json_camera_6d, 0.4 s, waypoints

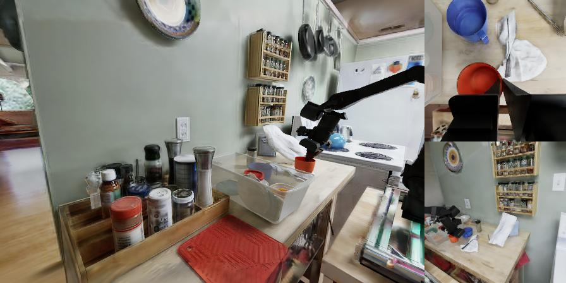R 392 72 727, -26 88 39, 75 -7 66, 2. Camera 317, 1 -98 -20
{"arm": {"position": [0.392, 0.072, 0.727], "rotation": [-0.611, -0.465, 0.641, 0.747, -0.070, 0.661], "gripper": 0.002}}

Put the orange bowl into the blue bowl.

{"arm": {"position": [0.254, 0.046, 0.804], "rotation": [-0.602, -0.461, 0.652, 0.757, -0.070, 0.650], "gripper": 0.000}}
